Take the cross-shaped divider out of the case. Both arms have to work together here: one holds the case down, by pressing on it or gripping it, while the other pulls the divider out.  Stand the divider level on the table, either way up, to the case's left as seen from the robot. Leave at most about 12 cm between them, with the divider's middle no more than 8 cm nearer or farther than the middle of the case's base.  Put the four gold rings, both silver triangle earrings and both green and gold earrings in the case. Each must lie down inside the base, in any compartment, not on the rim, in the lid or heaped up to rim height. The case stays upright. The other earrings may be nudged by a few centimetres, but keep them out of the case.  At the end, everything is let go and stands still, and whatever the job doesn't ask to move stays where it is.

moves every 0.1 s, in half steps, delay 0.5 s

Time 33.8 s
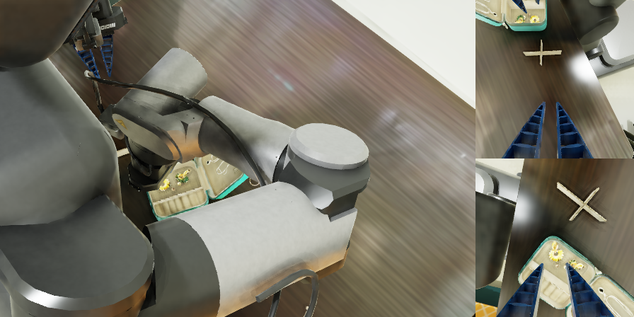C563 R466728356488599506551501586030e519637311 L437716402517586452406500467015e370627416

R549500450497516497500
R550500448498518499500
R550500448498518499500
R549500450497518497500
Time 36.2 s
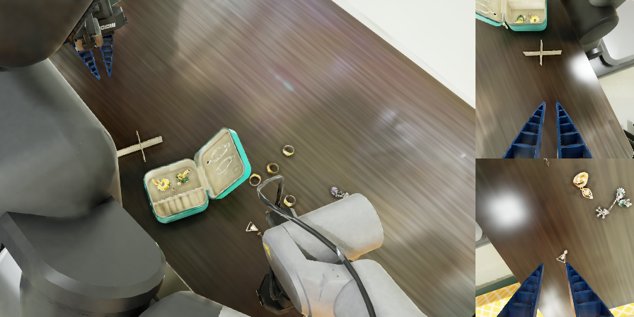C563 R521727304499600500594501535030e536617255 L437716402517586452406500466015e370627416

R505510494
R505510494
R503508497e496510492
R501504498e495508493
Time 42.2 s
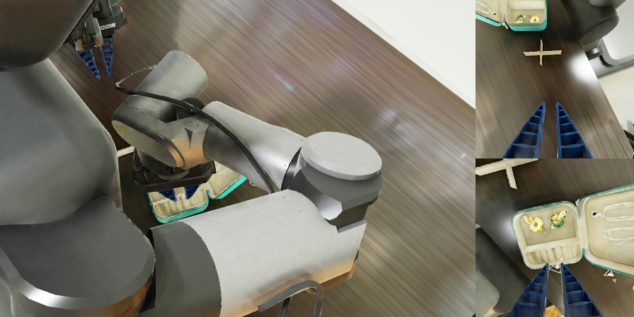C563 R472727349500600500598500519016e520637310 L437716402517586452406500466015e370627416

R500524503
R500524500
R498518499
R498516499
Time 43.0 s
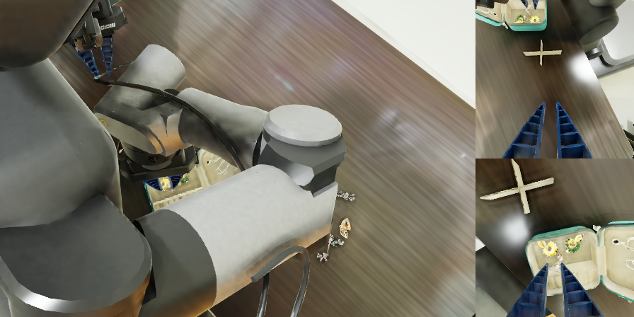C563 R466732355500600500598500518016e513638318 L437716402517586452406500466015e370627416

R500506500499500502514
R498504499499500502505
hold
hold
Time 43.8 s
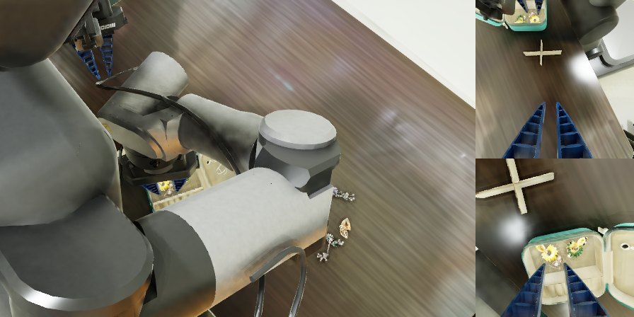C563 R466736355500600500598500518023e512640318 L437716402517586452406500466015e370627416

R517446488504492501500
R534460474509484502500
R550482461510480503500
R552494455509476505500
R556500447509476505500
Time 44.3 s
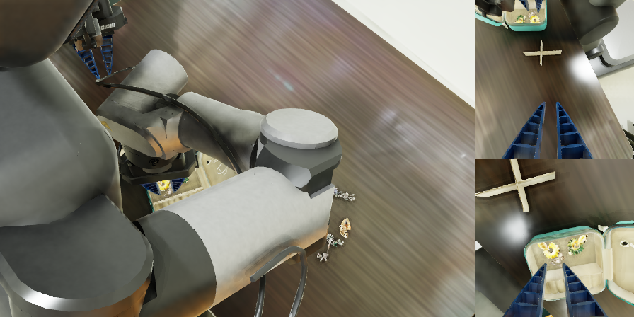C563 R466735354499600499598501518022e512639318 L437716402517586452406500466015e370627416

R555500449509476505500
R557500449509474505500
R558500454511474506500
R563500461511476506500e533476403
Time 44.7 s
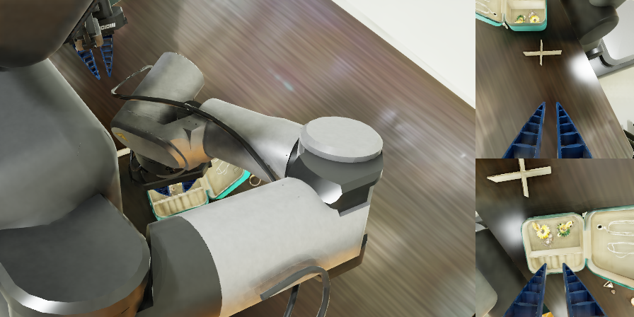C563 R473726349497600505595502530022e523633310 L437716402517586452406500466015e370627416

R567500469509478505500e522478410
R541500482505490504500
R538502498506492502506
R538502508507486504506
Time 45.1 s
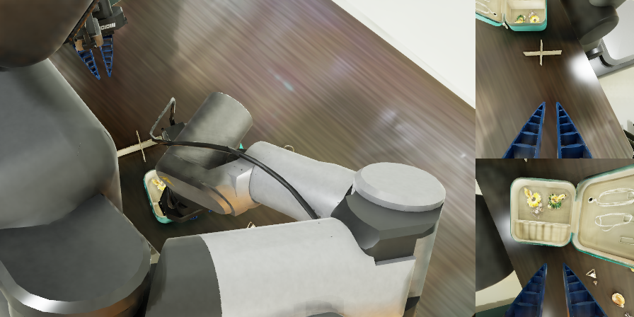C563 R482726341492599511589502546022e532627296 L437716402517586452406500466015e370627416

R547504505504488501500
R533502504503492500500e501498480
R522508505503496500500e498512483
R511514506
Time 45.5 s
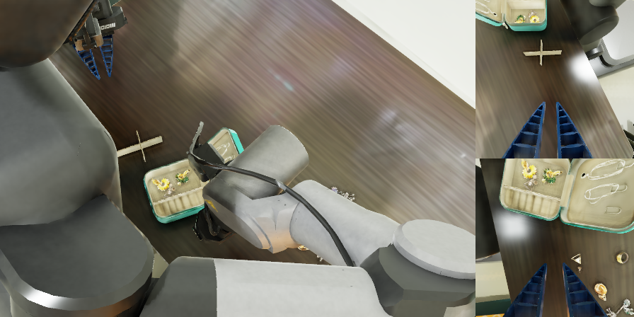C563 R494726335485598516580502560022e537622280 L437716402517586452406500466015e370627416

R511514506502498501500
R505512507
R507512504500498500500
R504512501
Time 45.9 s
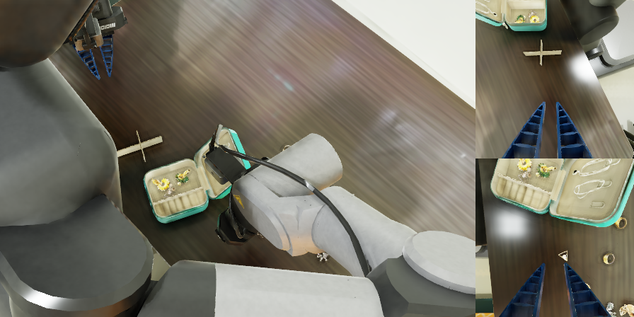C563 R500727336482597518574501567027e538620277 L437716402517586452406500466015e370627416

R506512502502498501500
R503510503
R503506500
Re498510493
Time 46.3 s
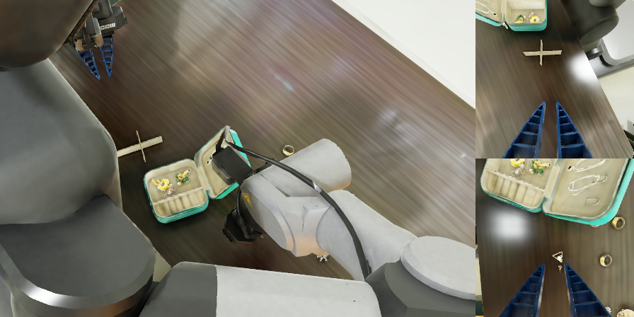C563 R502729338482596519573500568027e538622277 L437716402517586452406500466015e370627416

Re498510493
hold
hold
hold
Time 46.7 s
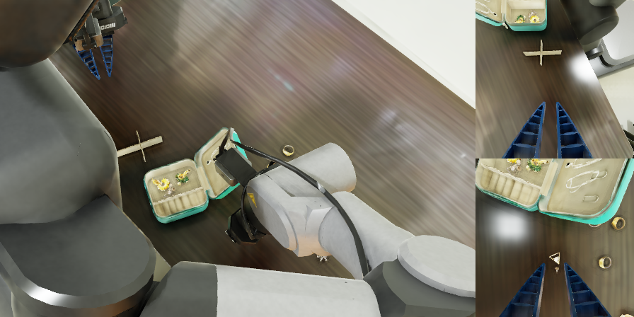C563 R503731339481596520573500569027e537623277 L437716402517586452406500466015e370627416

R502518501500494500500
R499532504500490500500
R493536505
R491532505
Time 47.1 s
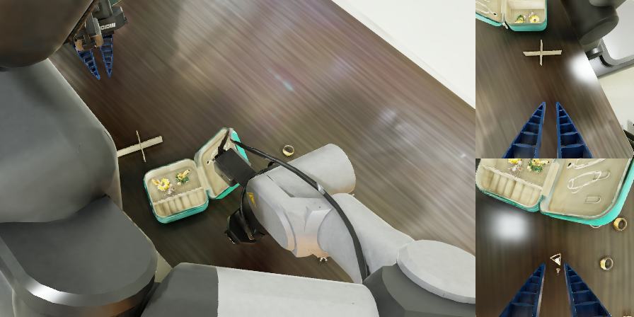C563 R503731339480596520572500569027e537624277 L437716402517586452406500466015e370627416

R492522504
R493514502
R494508501500498500495
R496504499500498500495e497510495
R496502499500500500490e498510493
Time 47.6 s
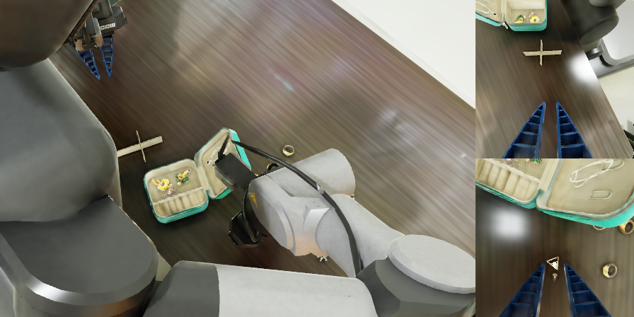C563 R503737340480596519570500572027e536627279 L437716402517586452406500466015e370627416

R497502497500500500490
R497502497500500500491
R498502499500500500492
R500502497500500500495
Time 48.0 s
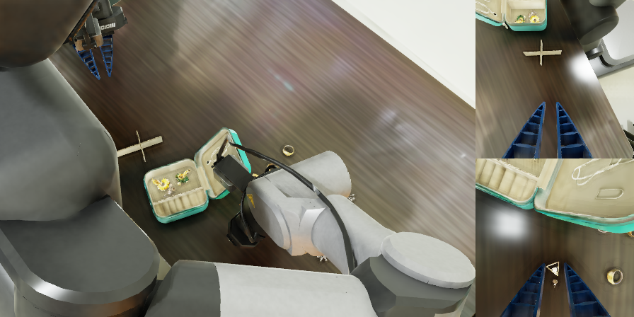C563 R503739340480596519569500572025e535629280 L437716402517586452406500466015e370627416

R500502497500500500495
R501490496500500500505
R502480494
R506454492
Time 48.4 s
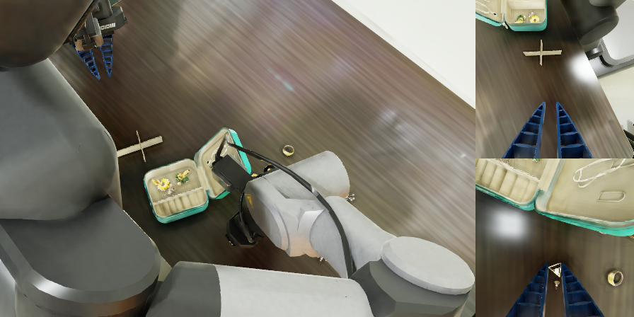C563 R502739340480596519569500572017e535630279 L437716402517586452406500466015e370627416

R510436490
R508458496
R502486501
R496498502
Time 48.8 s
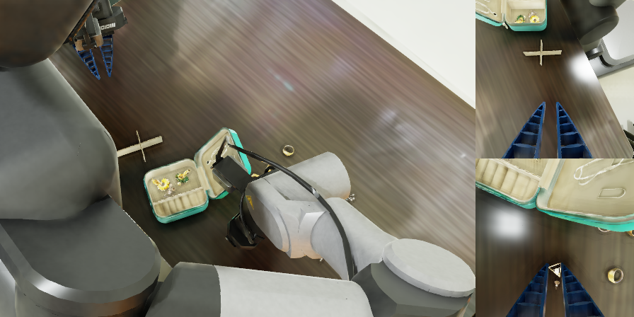C563 R503738339480596519569500572017e535629278 L437716402517586452406500466015e370627416

R496498502
R497498500
R496498502
hold
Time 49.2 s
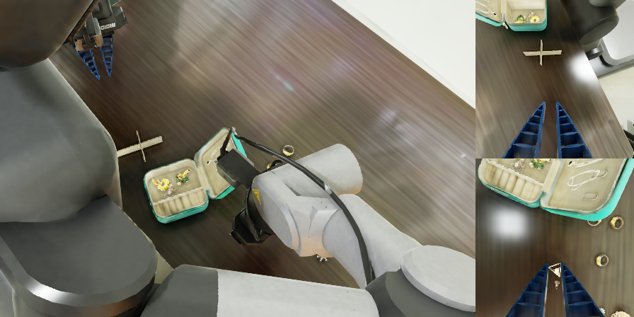C563 R505730338481596519570500572017e537623275 L437716402517586452406500466015e370627416

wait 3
R475496503495496496500
R452494505494492492500
R435490514495486491500
R433492512492486491500
R432492520492484491500
R436492525492484488500
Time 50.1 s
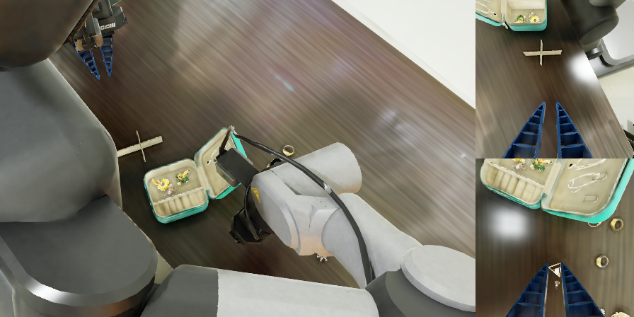C563 R504730338481596518569500572017e537624276 L437716402517586452406500466015e370627416

R440494536493486489500
R443496544495486491500e458526577
R459496554493488489500e454520576
R465498562495490491500
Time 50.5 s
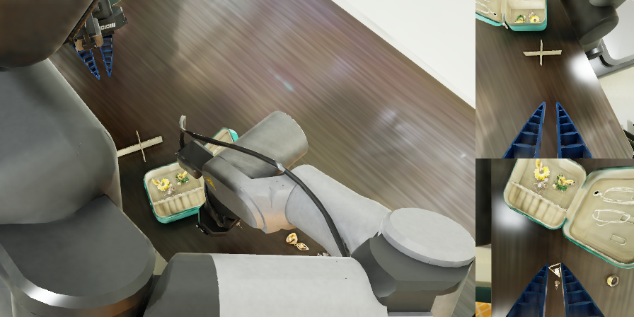C563 R491728340486598511563500577017e535627287 L437716402517586452406500466015e370627416

R484498541498494493500
R488504534497494495500
R490508538495494493500
R486508540498494493500
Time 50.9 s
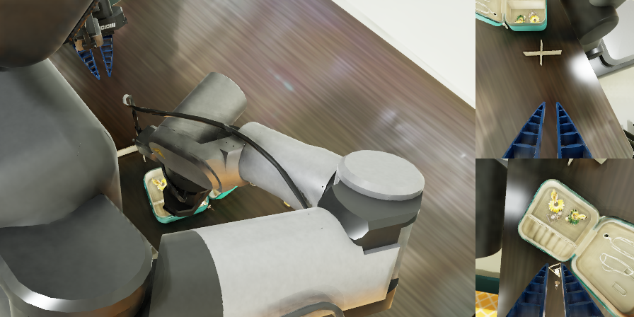C563 R481727346492600505556500583017e529631301 L437716402517586452406500466015e370627416

R494516523e475494531
R499522507e486496517
R507522501
R504518501
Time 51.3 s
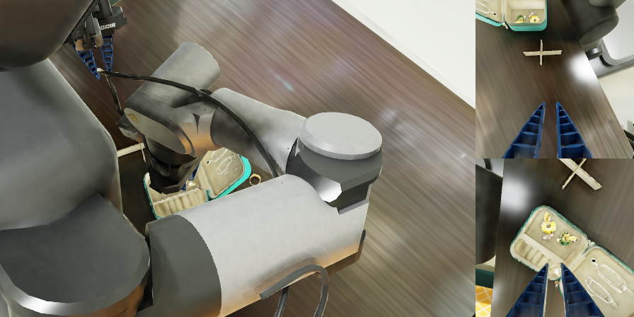C563 R475727356498600501550501586017e520633313 L437716402517586452406500466015e370627416

R502516501
R502516501
R503516500
R504516501
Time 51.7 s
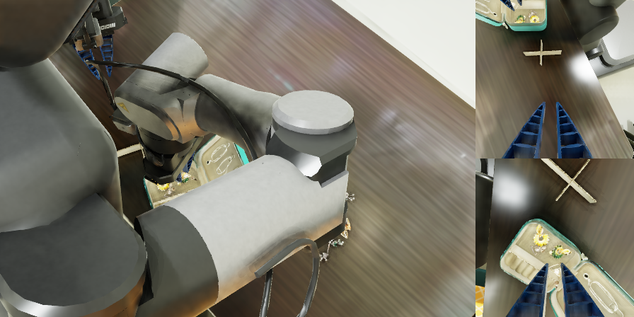C563 R473730359500600500548500588017e515633319 L437716402517586452406500466015e370627416

R503512500
R503506500498500499514
R503504500498500499505
R503504500
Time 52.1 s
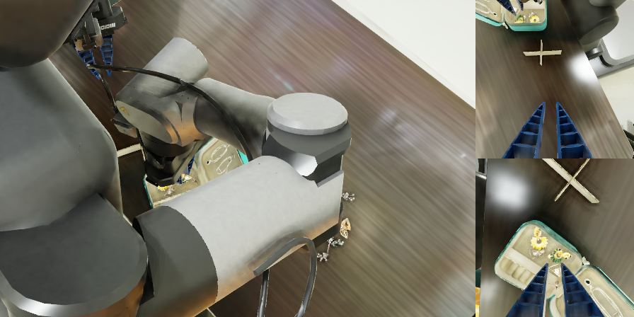C563 R473733360500600500549500587017e514634319 L437716402517586452406500466015e370627416

R503502500
hold
hold
hold
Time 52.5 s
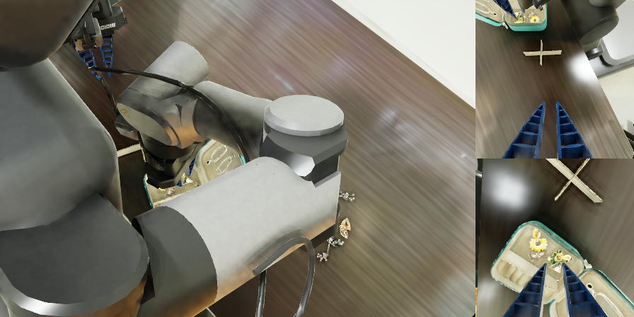C563 R473735360500600500548500587023e514635319 L437716402517586452406500466015e370627416

hold
hold
R502476501
R500452500
